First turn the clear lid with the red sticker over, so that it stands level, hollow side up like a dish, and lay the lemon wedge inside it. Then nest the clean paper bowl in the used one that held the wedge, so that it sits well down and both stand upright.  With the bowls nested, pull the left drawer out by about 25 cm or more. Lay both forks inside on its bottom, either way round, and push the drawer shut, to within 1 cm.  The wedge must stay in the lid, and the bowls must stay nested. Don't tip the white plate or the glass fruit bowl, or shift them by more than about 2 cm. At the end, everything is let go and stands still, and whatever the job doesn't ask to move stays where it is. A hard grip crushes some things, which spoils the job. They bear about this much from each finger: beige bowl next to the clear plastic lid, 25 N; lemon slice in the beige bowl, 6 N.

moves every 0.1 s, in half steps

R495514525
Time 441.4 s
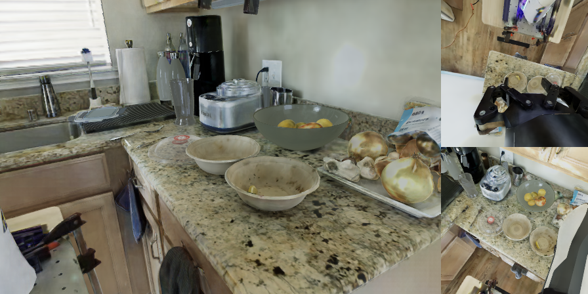C522 R502500365485599505431486571088e401426321

R489528551
R483542575499500497500
R480550590
R477554594501502496500
R476552592
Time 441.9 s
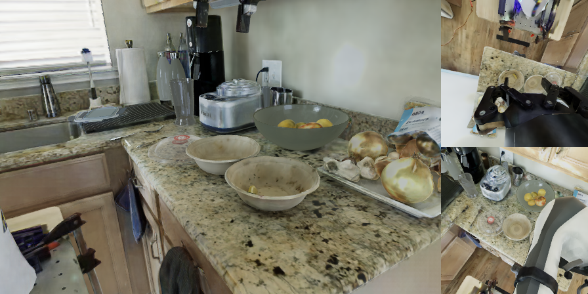C522 R500506376486599504430487570088e402426322

R478552589501504496500
R476550588
R478550589
R478550589502504497500
R479550587
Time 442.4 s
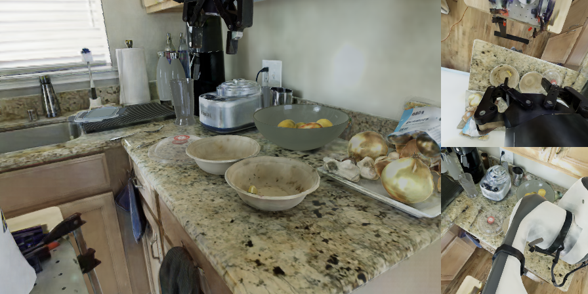C522 R496516394488599503429489570088e406425327

R479550587501504496500
R479550587
R478550589
R478550589
R480550590501504498500
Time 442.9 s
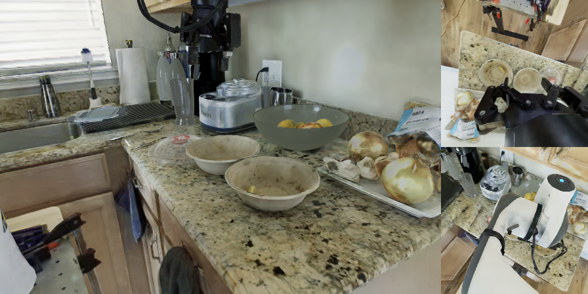C522 R492525409491600503429491570088e411425333

R480550590
R481548591499504497500
R483546592
R485544594
R486544595501504498500
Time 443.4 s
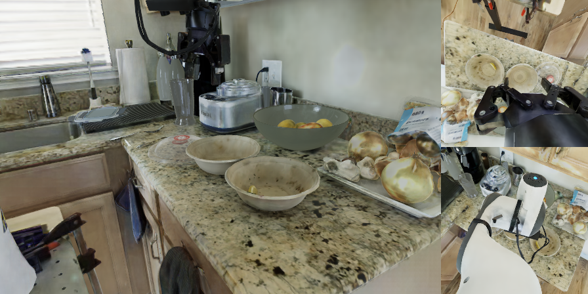C522 R488534425492600502429493570088e416426341

R486546595501504498500
R485546596499504497500
R485546596
R486546595499502497500
R490546593499502494500
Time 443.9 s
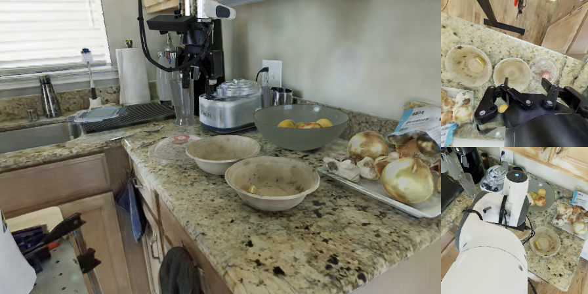C522 R483542441493600502430493571088e423428351

R491548591499502494500
R491548591497502493500
R490548593497502493500
R492548594499502494500
R492548594
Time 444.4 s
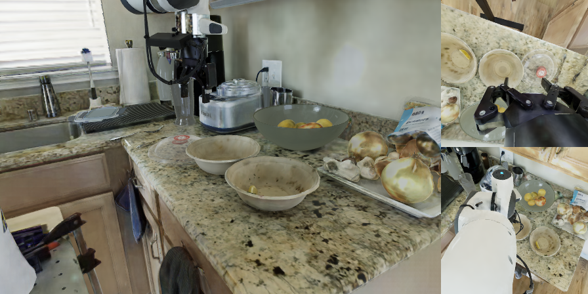C522 R480550455495600502430495571088e429432361

R492548594498502496500
R493550592496502495500
R492552594497502493500
R490556593499502494500
R491556588
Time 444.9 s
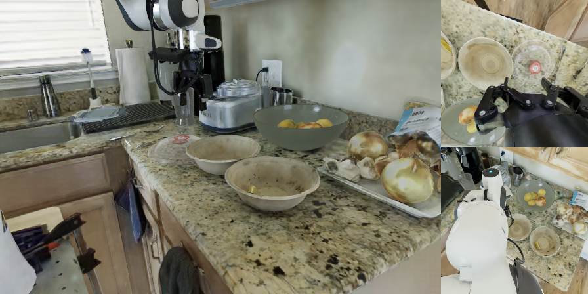C522 R476560472497600501430497571088e434440374

R497542565
R501538559
R502532550499502494500
R502528547
R501526542
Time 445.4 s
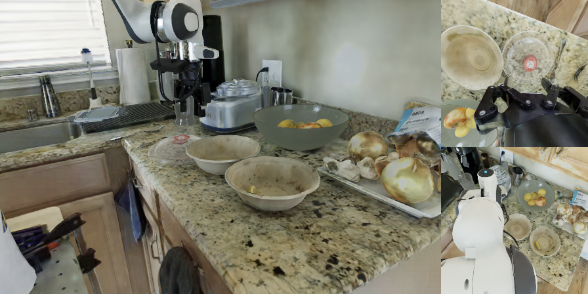C522 R475567480498600501430498571088e436447381

R501518530
R505516525
R505514521
R505512521
R504512519
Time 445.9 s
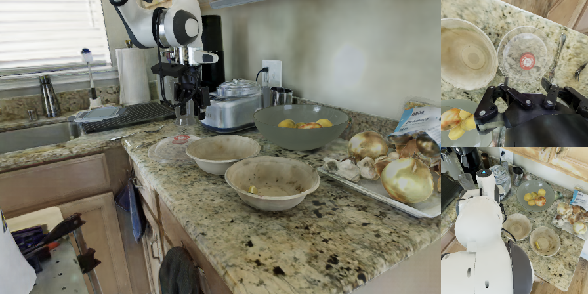C522 R474571485498600501430498571088e437451385

R503512521
R504514519
R504510515
R505508511
R505502506
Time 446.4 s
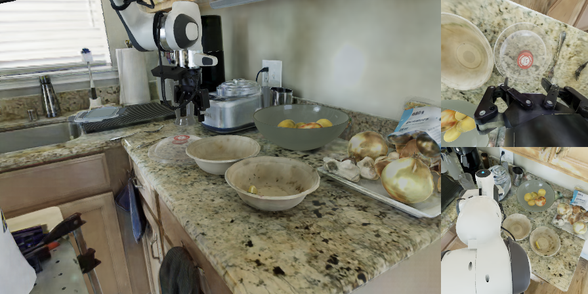C522 R474573487498600501430498571088e438453387

R507500505
R506498502
R506498502
R504500501
hold
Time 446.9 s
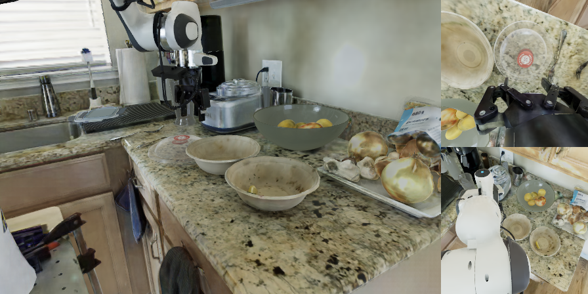C522 R474572488499600501430499571088e438453387

hold
hold
hold
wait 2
R512518511503506495500
R526538522506510492500
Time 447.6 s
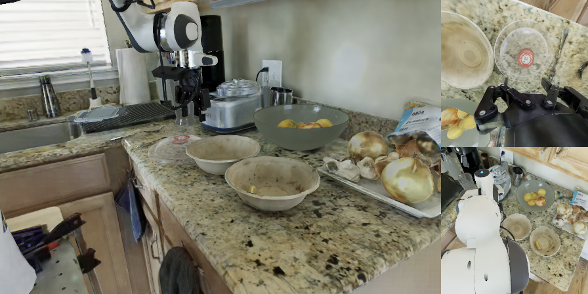C522 R475573488501600501431500573088e438454388

R535558534510514490500
R537574538510514490500
R529580532508510491500
R522578525506506495500
R504572512504504498500
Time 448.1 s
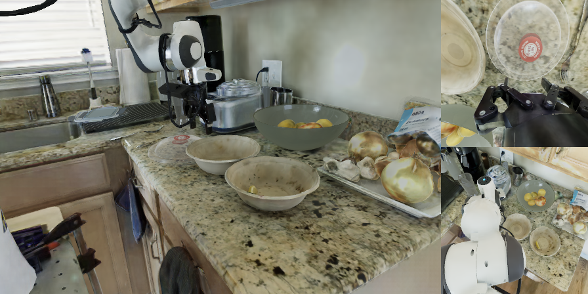C522 R480585492506600504436501577088e439460393

R492566502
R471542482
R453522466
R438506448
R421504431
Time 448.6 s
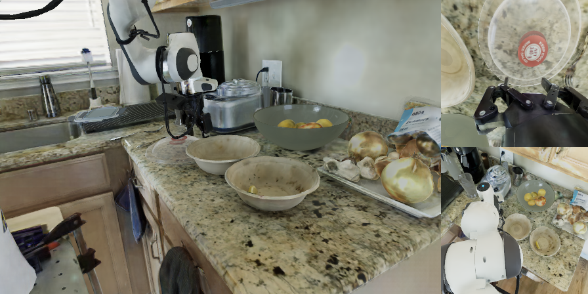C522 R477592492507600506436500577088e438463395

R413506419
R411506410
R429502420
R451492433
R470494445
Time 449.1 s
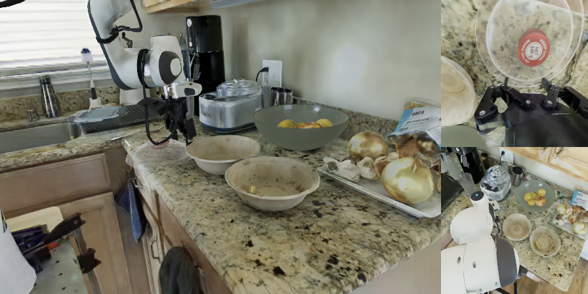C522 R464594483507600506437500577088e433456392

R483494457
R491446467499498494460
R494400474497494491460
R480390465496486478460
R465396452491478470469
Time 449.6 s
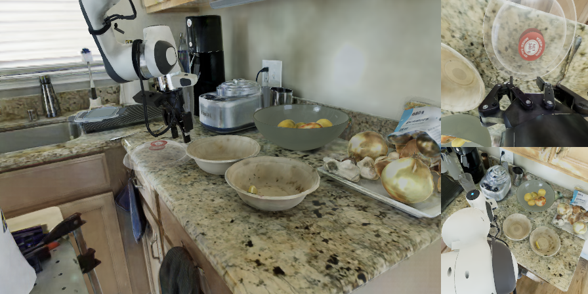C522 R464585482513599506433505574062e429451388

R451420437489474463478
R442444429487472459488
R444456426487470459500
R448462428487470459500
R451462430487470459500
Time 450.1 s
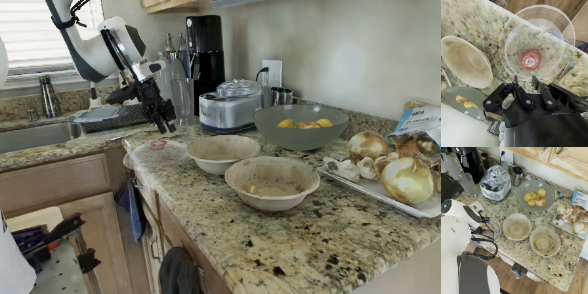C522 R455576476539592504425529559044e417443383

R452462431487472459500
R448466431488472458500
R445470431489470459500
R440476432489470459500
R438482431489470459500
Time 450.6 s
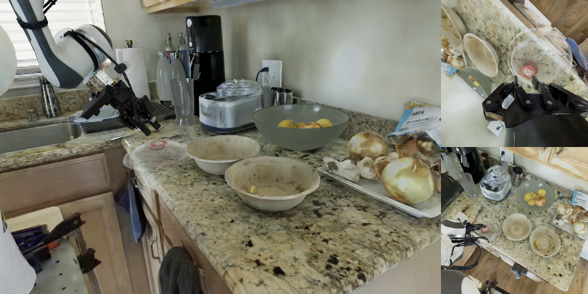C522 R446573469560580508426552543044e409439379

R434486433488470458500
R431490434488470458500
R429492434488470458500
R427494436488470458500
R430498440488470458500
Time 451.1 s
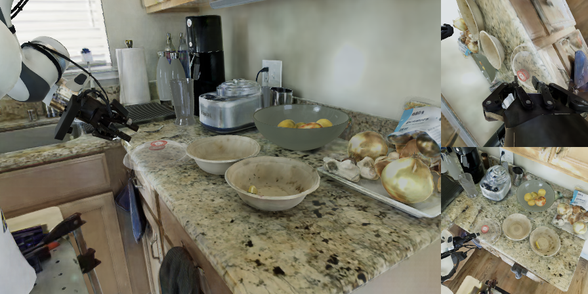C522 R432572459578559518438575523044e399439377

R433502442486468457500
R440512447487468455500
R446522451487468455500
R458538459487470455500
R468550466486470454500
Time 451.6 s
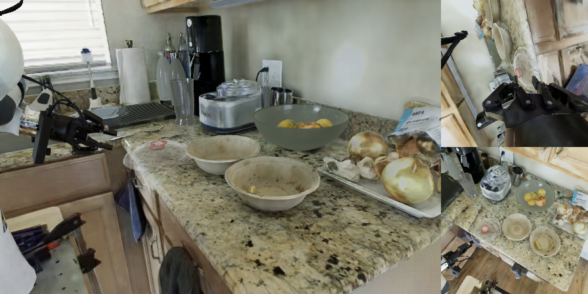C522 R420575452587538532458590507044e388444380

R481560475488472458500
R491564484489476463500
R496560492490480469500
R499548497492486476500
R499538497494490481500
